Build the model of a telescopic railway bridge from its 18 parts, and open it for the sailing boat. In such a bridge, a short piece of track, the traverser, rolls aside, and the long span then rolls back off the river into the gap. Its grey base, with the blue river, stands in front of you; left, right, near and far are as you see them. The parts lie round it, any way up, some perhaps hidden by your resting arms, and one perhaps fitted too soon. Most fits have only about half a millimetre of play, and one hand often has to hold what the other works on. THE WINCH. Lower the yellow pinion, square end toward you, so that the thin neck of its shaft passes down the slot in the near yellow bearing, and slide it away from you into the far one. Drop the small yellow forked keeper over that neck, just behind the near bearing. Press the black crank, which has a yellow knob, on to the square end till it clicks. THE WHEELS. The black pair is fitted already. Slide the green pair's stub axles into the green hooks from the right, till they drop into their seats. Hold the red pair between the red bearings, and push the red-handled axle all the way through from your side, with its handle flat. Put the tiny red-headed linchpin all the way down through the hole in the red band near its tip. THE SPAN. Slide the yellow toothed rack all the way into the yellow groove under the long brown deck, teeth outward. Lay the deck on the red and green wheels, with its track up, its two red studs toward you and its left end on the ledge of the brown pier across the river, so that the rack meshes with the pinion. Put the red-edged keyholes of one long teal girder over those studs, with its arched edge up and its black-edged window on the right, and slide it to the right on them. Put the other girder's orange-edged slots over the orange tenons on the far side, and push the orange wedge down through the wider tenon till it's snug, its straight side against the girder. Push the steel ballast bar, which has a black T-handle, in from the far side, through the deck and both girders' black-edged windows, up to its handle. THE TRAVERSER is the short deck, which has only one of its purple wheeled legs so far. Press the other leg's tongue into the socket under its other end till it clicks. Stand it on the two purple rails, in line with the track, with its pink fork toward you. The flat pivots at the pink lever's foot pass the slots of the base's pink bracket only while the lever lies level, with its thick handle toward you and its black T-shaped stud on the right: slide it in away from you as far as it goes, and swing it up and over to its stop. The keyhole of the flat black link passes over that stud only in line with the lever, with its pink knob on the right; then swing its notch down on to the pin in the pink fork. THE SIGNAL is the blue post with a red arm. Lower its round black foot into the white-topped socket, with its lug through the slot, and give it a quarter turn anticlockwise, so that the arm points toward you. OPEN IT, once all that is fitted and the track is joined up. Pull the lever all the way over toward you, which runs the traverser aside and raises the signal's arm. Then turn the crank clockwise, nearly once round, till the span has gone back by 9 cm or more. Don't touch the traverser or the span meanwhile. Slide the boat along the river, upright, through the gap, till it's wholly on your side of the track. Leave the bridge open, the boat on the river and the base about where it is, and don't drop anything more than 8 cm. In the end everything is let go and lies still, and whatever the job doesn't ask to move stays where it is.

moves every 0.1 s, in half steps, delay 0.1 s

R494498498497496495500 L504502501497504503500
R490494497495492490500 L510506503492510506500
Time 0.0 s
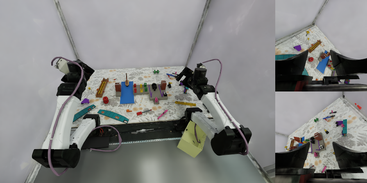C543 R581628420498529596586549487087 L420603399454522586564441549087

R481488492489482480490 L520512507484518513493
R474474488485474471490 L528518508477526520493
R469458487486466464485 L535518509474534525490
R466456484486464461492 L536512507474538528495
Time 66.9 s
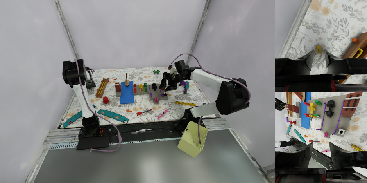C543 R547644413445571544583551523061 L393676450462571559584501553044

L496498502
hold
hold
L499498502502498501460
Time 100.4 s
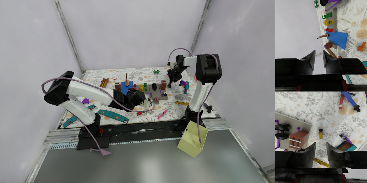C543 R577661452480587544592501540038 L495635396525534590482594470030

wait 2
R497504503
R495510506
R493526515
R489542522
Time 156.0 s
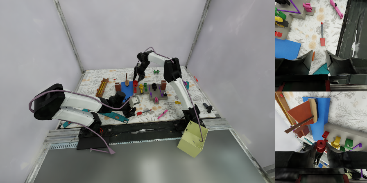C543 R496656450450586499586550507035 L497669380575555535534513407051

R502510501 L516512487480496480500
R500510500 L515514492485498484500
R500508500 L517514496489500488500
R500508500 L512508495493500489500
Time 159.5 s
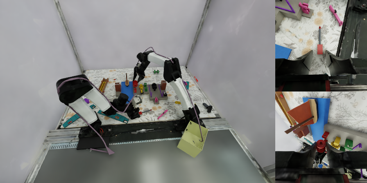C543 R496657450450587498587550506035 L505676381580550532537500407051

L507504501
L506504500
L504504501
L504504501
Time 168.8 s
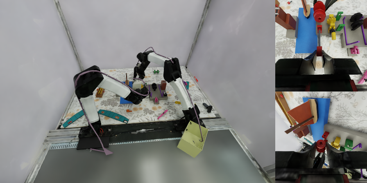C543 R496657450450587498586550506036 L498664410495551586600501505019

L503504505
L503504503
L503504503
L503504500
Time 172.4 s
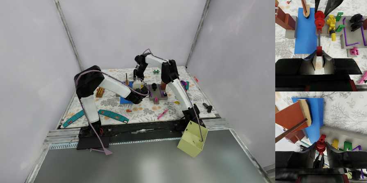C543 R496664449459591498591541505036 L498664411495551586600500505020

R499488502
R499488502
R499486502
R500488500
R499486502
R499488502
R499488502
R499488502
R499488502
R499488502
R499490502
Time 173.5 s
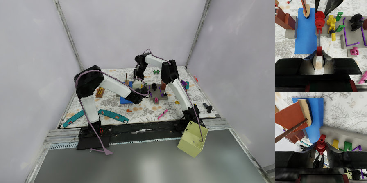C543 R496664449459591498591541505036 L498664411495551586600500505020

R499492502
R499496502
hold
hold
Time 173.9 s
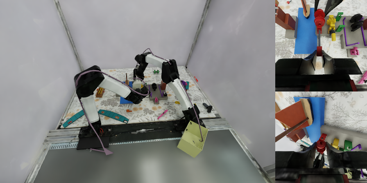C543 R496662449458591498591542506036 L498664411495551586600500505020

hold
R500502503
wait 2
R499508502
R499510502
R499510502
R499510502
R499510502
R499510502
R499510502
R499510502
R499510502
R499510502
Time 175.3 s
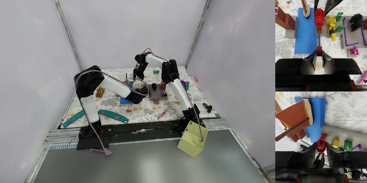C543 R496662449458591499590542506036 L498664411495551586600500505020

R500510500
R501510498
R501510498
R503510497
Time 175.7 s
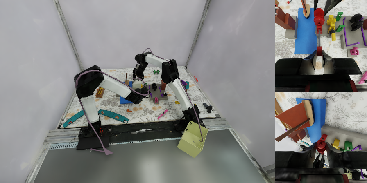C543 R496662450457590499590543506036 L498664411495551586600500505020

R503510497
R503510497
R501508498
R500506500
R500504500
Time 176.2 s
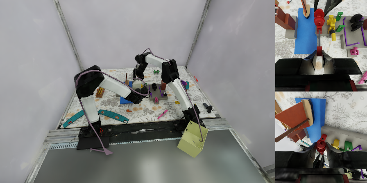C543 R496663449458591498590542506036 L498664411495551586600500505020

R500506500
R500504500
R500504500
R500504500
R500504500
R500504500
hold
R502496501
R502492501
R502494501
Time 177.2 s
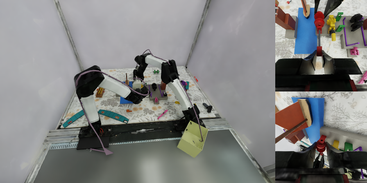C543 R496665449458591497591542506036 L498664411495551586600500505020

R502498501
R500504503
R500508503501502498490
R502512501
R502514501
R502518501503500497490
R502514501
R502512501
R500512503
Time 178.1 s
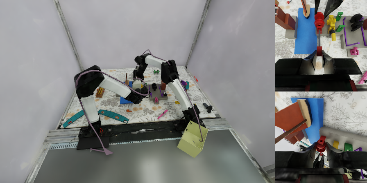C543 R496666449459591497591541505036 L498664411495551586600500505020

R500510503
R500510503
R499510502
R499506502
hold
R497496500
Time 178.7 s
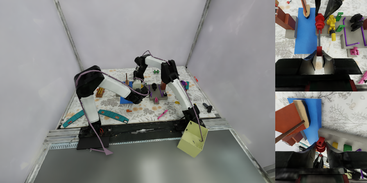C543 R496668449460592498591540506036 L498664411495551586600500505020

R497494500
R499492502
R499492502
R500500500
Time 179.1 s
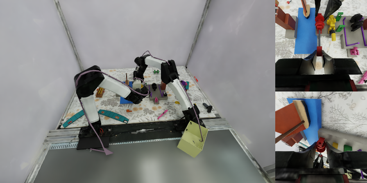C543 R496668449460592498591540506036 L498664411495551586600500505020

hold
hold
hold
hold
R500498500
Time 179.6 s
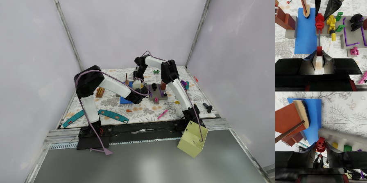C543 R496668449460592498591540506036 L498664411495551586600500505020

R498496499
R497494500
R497492500
R497492500
R497492500
R497492500
R497492500
R497492500
R497492500
R500494500
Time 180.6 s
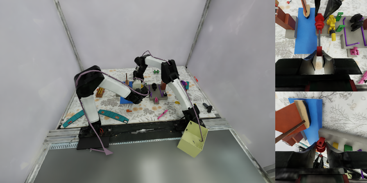C543 R496667449459591499591541507036 L498664411495551586600500505020

hold
R504504501
R504506501
R504506501
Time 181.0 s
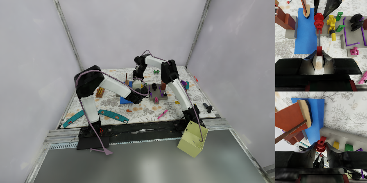C543 R496666449459591499591541507036 L498664411495551586600500505020

R503506500
R503506500
R503506500
R503506500
hold
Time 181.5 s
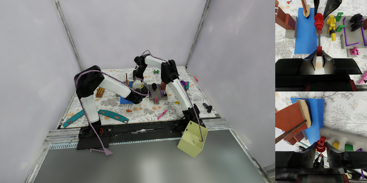C543 R496667449459591499591541507036 L498664411495551586600500505020

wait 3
L499500504
L499500510
L500500513
L501500514
L502500520
L502500523
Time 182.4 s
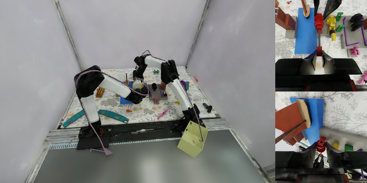C543 R496667449459591499591541507036 L498664411495551586600501505020

L502500525
L502500525
L503500521
L503500518
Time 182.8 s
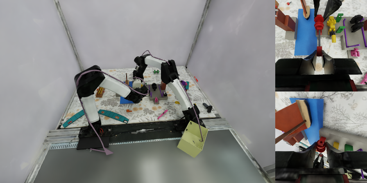C543 R496667449460591499591540506036 L498664413495551586600501505020

L503498515
L503498515
L503498515
L500500500500500500490
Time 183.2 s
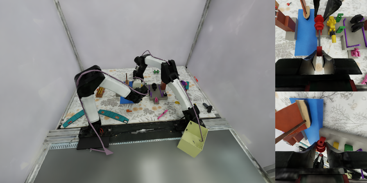C543 R496667449460591499591540506036 L498664413495551586600502504020

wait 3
L499500504
L499500507
L499498510
L497498513
L498498511
L498498511
L500498513
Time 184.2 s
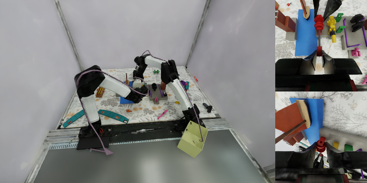C543 R496667449460591499591540506036 L498664413495551586600502504020

L500498513
L500498513
L500498513
L498498511
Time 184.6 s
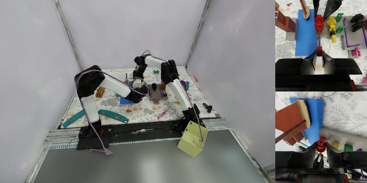C543 R496667449460591499591540506036 L498664414496551586600501504020

L499498504
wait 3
L499498507
L500498513
L500498513
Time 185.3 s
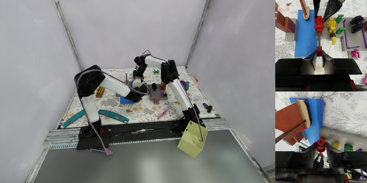C543 R496667449460591499591540506036 L498664415496551586600501504020

L500498516
L498500517
L500498516
L498498517
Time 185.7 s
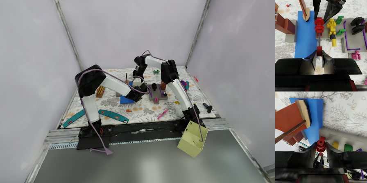C543 R496667449460591498591540506036 L498664417495551586600501504020

L498498517
L498498514
L497500519
L499500520
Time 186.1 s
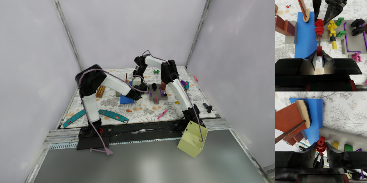C543 R496667449460591498591540506036 L498664418496551586600502504020

L497500519
L499498520
L499498520
L497498519
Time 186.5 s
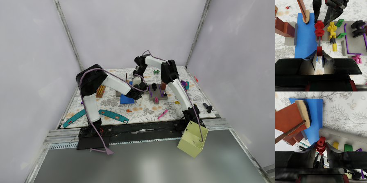C543 R496667449460591498591540506036 L498664420496551586600502504020

L500500500
L500500500500500500490
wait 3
R501498498
hold
hold
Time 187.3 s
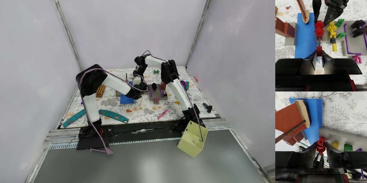C543 R496667449459591498591541505036 L498664420496551586600502504020

R500498500498500499514
R500498500500500497509
R500498500500500497508
hold
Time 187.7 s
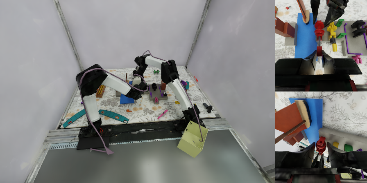C543 R496667449459591498591541505044 L498664420496551586600502504020

hold
hold
R501504498
R503506497
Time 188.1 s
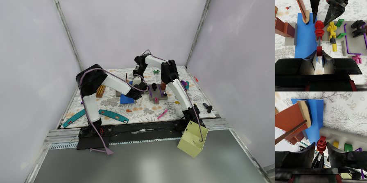C543 R496666450459591498591541505044 L498664420496551586600502504020

R501506498
hold
hold
hold
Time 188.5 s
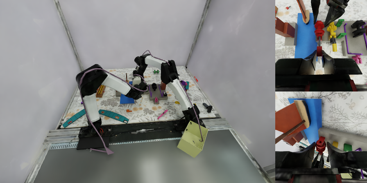C543 R496667449461592498592540505044 L498664420496551586600502504020

hold
hold
R499496502
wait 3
L500500503
L501500508500498497490
L501500514498496496490
L501500517497496495490
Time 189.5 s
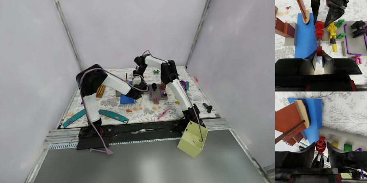C543 R496667449461592498592540505044 L498664421495551586600501505020

L502500513
L501500511
L501500511
L502500510
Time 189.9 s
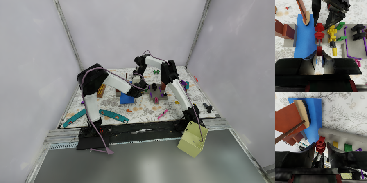C543 R496667449461592498592540505044 L498664424495552585600500506020

L501500511
L500500513
L501500511
L501500511
